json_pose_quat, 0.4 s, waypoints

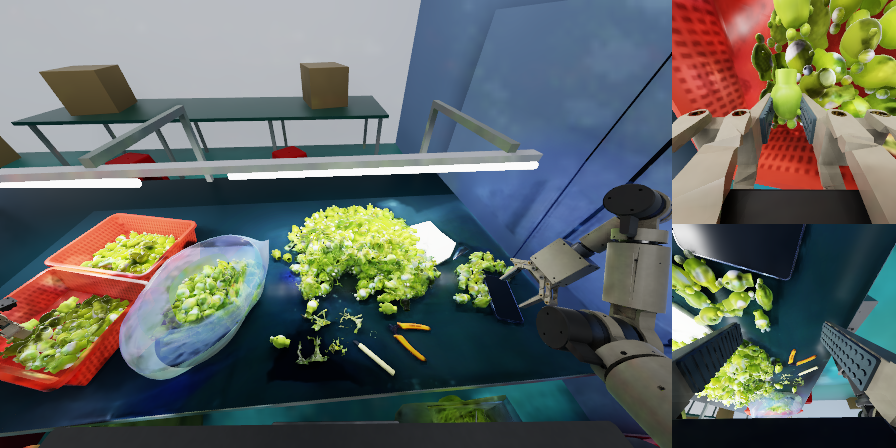R 450 -495 131, -1 38 -93, -100 -2 0, 76. L 382 858 74, 11 23 -97, -34 -90 -26, 25. Base. Head 0 41. Camera 121 0 679, 75 -1 -66, -1 -100 0
{"right": {"position": [0.450, -0.495, 0.131], "rotation": [0.134, -0.700, 0.688, 0.137], "gripper": 0.076}, "left": {"position": [0.382, 0.858, 0.074], "rotation": [0.125, -0.975, 0.179, -0.035], "gripper": 0.025}, "base": [0.000, 0.000, 0.000], "head": [-0.001, 0.720]}

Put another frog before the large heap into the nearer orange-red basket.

{"left": {"rotation": [0.126, -0.975, 0.179, -0.038], "gripper": 0.043}, "head": [0.000, 0.720]}
